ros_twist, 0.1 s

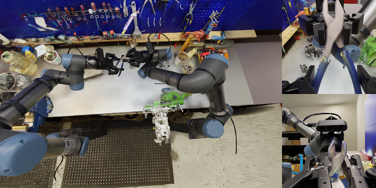R 461 32 387, -17 96 21, 98 18 -1, 25. L 455 51 330, 14 -89 -44, -99 -15 0, 68. Camera 68 -29 995, 26 -4 -96, -8 -100 2

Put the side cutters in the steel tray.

right_twist: {linear: {x: 0.000, y: 0.000, z: 0.000}, angular: {x: 0.00, y: 0.00, z: 0.00}}
right_gripper: {position: 0.005}
left_twist: {linear: {x: 0.000, y: 0.000, z: 0.000}, angular: {x: 0.00, y: 0.00, z: 0.00}}
left_gripper: {position: 0.027}
